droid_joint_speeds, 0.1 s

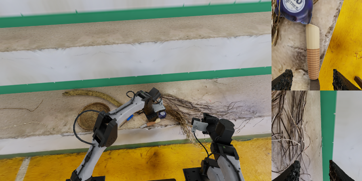R joints -19 31 15 -6 -10 -94, 264 -380 160, 92 -13 -38, 37 -7 93, 39. L joints -48 137 126 -64 8 23, 332 -87 87, 6 -28 -96, -96 -29 3, 51. Camera -112 31 846, 67 -3 -74, -7 -100 -3

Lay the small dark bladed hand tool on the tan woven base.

[0.05, -0.03, -0.02, 0.01, -0.01, 0.03, 0.57, 0.01, -0.05, -0.07, 0.01, 0.00, 0.01, 0.47]
